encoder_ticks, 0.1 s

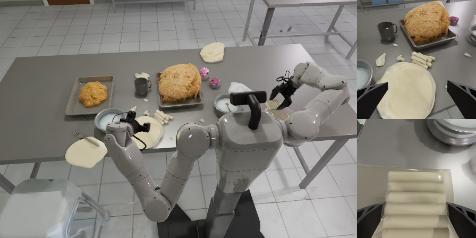R joints 18 -32 -51 -59 50 -24 76, 431 -384 102, -8 47 -88, 99 13 -2, 76. L joints 130 -63 -167 -127 -15 50 -82, 257 423 237, 76 -30 -58, -36 -93 1, 90. Camera -529 318 1125, 66 -7 -75, -11 -99 0
2258,1678,1463,1376,2615,1773,2913,76,3526,1329,149,599,1874,2615,1116,90

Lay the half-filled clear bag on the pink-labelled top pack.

2226,1665,1467,1495,2642,1697,2969,74,3526,1329,149,599,1874,2615,1116,90
